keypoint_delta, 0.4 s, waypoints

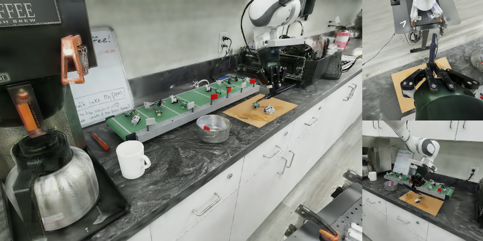R 365 309 772, 18 87 -46, -93 0 -36, 20. Camera 425, 0 49 87, 100 1 0

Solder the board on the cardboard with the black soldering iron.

R554468503460526564499525573
